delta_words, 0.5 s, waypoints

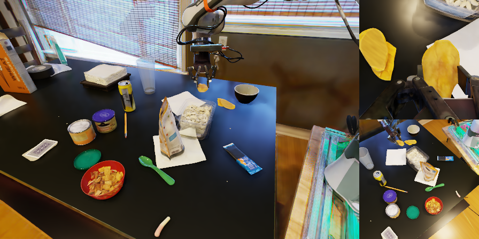R 101 396 811, 1 89 -46, -100 0 -3, 48. Camera 479, -2 59 80, 100 3 0

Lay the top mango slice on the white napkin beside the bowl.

R left 56 down 70 near 10 tipnear 3 cw 15 close 40
